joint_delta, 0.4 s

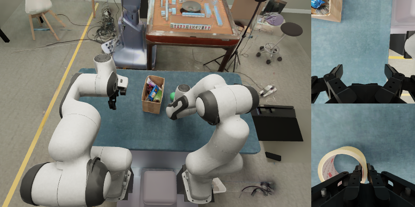R joints 6 11 9 -152 -5 162 69, 399 -136 43, -1 0 -100, -100 8 1, 10. L joints 0 -40 0 -153 0 112 45, 330 250 313, -2 0 -100, -100 1 2, 85. Camera -199 33 1148, 53 -1 -85, 2 -100 3

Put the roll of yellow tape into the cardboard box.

R498434511494537442474490
